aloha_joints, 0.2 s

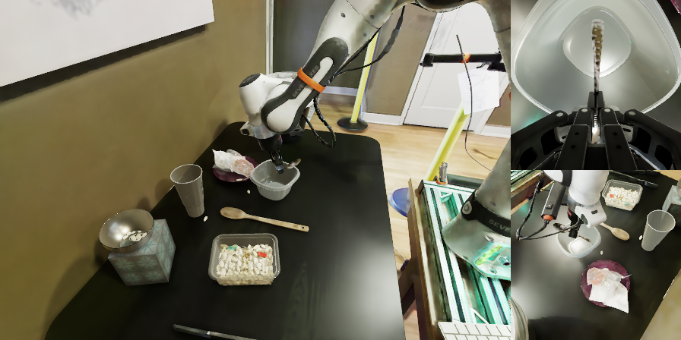R joints -20 36 12 -109 -24 129 -26, 552 -129 99, -25 -15 -96, 52 -85 0, 6. Camera 350 561 641, 32 -73 -60, -93 -38 -4
[-0.357, 0.620, 0.201, -1.900, -0.413, 2.254, -0.449, 0.07]

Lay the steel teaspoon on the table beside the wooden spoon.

[-0.378, 0.405, 0.235, -2.114, -0.326, 2.338, -0.356, 0.00]
